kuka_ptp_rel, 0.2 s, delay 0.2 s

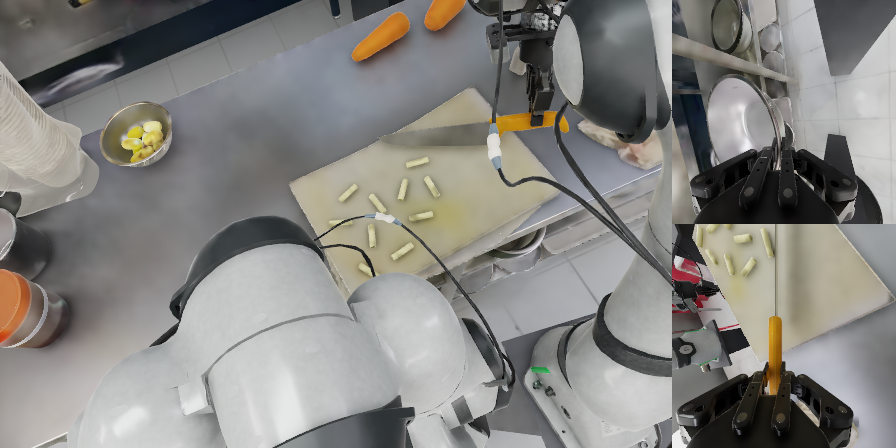R joints 16 21 -30 -117 7 106 -89, 440 -411 116, -47 8 -88, 82 -34 -47, 21. L joints -69 34 -16 -146 91 145 -82, 62 -31 -106, 44 1 -90, -90 3 -44, 10. Camera 1 2 886, 42 2 -91, -27 -95 -14

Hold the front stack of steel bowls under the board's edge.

R: PTP_REL {A1 0.01, A2 -0.05, A3 0.04, A4 -0.11, A5 -0.05, A6 0.16, A7 0.02}
R: GRIP(0.4)
L: PTP_REL {A1 -0.02, A2 0.01, A3 0.03, A4 0.04, A5 -0.06, A6 -0.34, A7 -0.15}
L: GRIP(0.3)
